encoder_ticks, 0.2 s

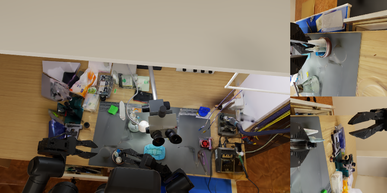R joints 22 -23 27 -116 1 5 38, 269 86 61, 29 91 -30, 95 -30 -1, 18. L joints 31 38 27 -148 175 -37 89, 257 225 152, 8 -69 -72, 99 11 0, 28. Camera 47 -31 1275, 43 2 -90, 9 -100 2
2299,1785,2360,730,2063,2107,2480,18,2401,2485,2354,359,4040,1631,3057,28

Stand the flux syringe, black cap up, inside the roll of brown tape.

2299,1785,2360,730,2064,2107,2479,33,2401,2485,2354,359,4040,1631,3057,28
